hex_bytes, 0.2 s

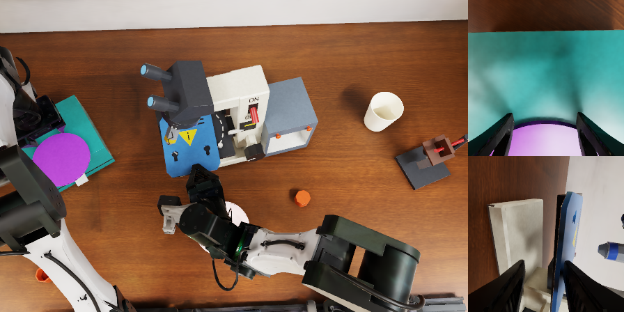R -68 792 271, -31 37 88, -10 -93 36, 37. L -404 786 360, -2 100 2, 84 1 54, 58. Camera 888, 1 93 37, 100 -1 0

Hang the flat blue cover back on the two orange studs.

84980A7FD6627BB80E9C38008008008008008005F8
